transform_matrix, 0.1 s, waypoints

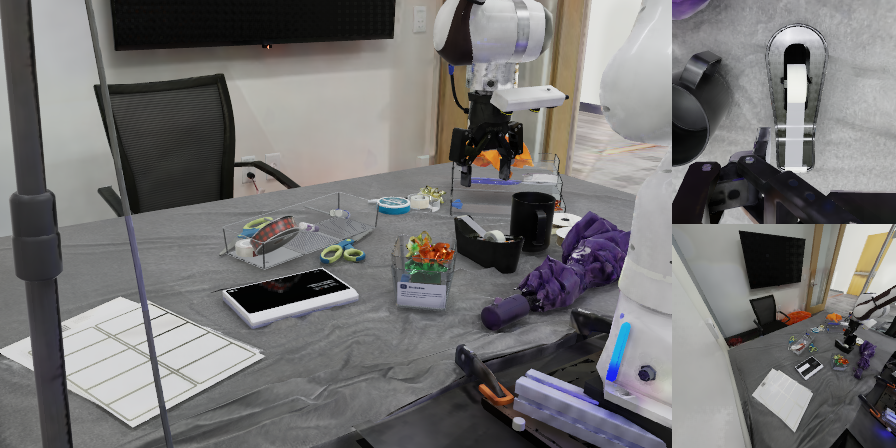R 489 -167 159, -2 1 -100, 3 100 1, 88. Camera -402 681 502, 81 -48 -33, -51 -86 0
matrix: -0.999 0.026 -0.022 0.489 0.026 1.000 0.009 -0.167 0.022 0.008 -1.000 0.159; gripper: 0.088

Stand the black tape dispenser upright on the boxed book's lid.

matrix: -0.999 0.052 -0.006 0.500 0.052 0.999 0.009 -0.175 0.007 0.008 -1.000 0.150
